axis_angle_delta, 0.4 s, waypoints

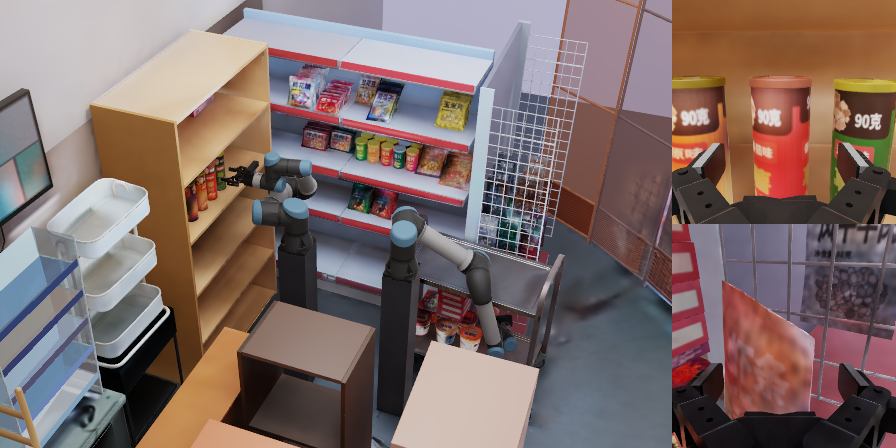R 487 -642 -956, 87 44 -21, 45 -89 0, 85. L 107 671 -158, -2 100 0, 100 2 0, 82. Camera -2856 -1071 2003, 75 30 -59, 37 -93 0

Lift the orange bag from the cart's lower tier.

right position: 0.4 1.6 1.3; rotation: 0.38 -0.50 -0.78 0.2
left position: 0.0 0.0 0.0; gripper: 8.2
